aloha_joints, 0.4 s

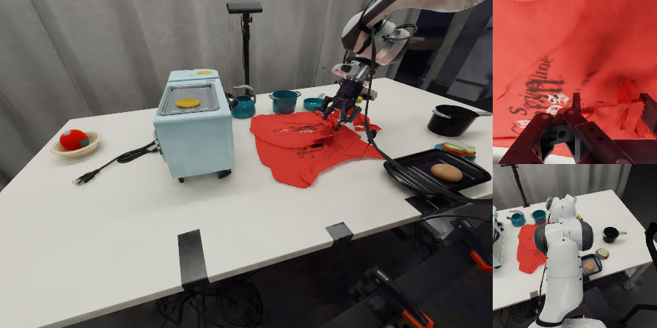R joints -24 56 1 -70 27 106 -138, 655 -174 37, -9 51 -85, -98 -20 -2, 61. Camera 159 382 404, 72 -30 -62, -41 -91 -3
[-0.421, 0.981, 0.009, -1.221, 0.474, 1.850, -2.402, 0.69]

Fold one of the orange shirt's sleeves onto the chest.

[-0.415, 1.008, -0.007, -1.197, 0.454, 1.859, -2.395, 0.58]
